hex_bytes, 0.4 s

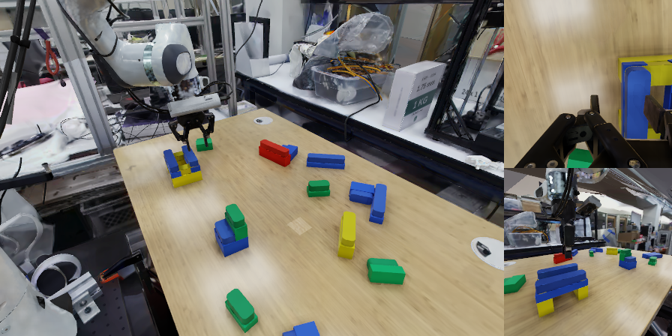R -194 392 731, 3 100 2, -93 3 -37, 51. Camera 508, -3 56 83, 100 5 0

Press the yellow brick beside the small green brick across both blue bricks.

A3B6437F57F57F58F96A3
